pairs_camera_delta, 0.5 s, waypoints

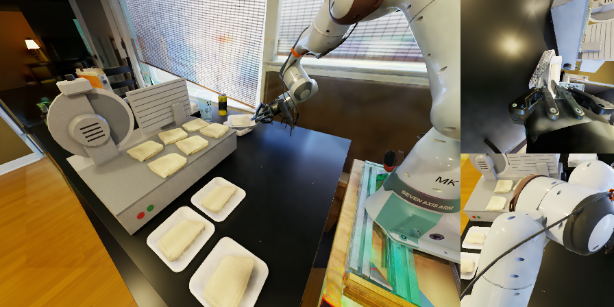R 131 -185 932, -84 45 30, -54 -68 -49, 17. Camera 473, -4 -80 -59

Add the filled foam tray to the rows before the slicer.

position x=-8 y=+1 z=+7 rotation rx=+0.7 ry=+1.4 rz=+0.4
